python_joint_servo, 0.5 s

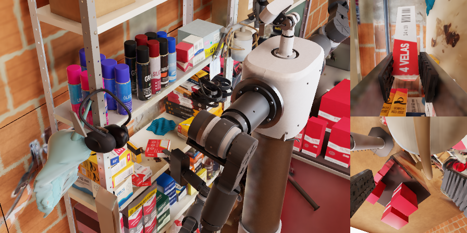R joints 37 27 146 104 -74 87 -5, 338 -504 484, -2 0 -100, 65 -76 -1, 80. L joints 79 78 -14 -77 92 55 -27, 428 98 96, 95 -32 0, 0 0 -100, 26. Camera -511 1331 1360, 48 -67 -57, -81 -59 0
right.servo_j([0.647, 0.468, 2.547, 1.813, -1.292, 1.525, -0.084])
right.gripper.move(0.080)
left.servo_j([1.378, 1.354, -0.239, -1.343, 1.600, 0.961, -0.471])
left.gripper.move(0.026)

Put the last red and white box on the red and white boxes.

left.servo_j([1.495, 1.292, -0.337, -1.381, 1.590, 1.138, -0.463])
left.gripper.move(0.006)
